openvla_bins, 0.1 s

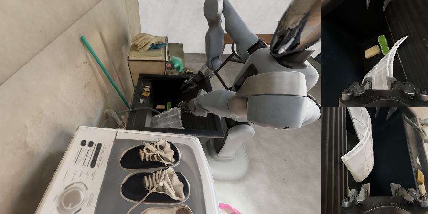R 175 -133 1028, -73 62 28, -66 -55 -50, 41. L 128 8 913, -32 9 94, 83 51 23, 29. Camera 1015, 0 -62 -79

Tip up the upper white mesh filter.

128 128 128 128 128 128 99 126 131 132 126 127 127 74
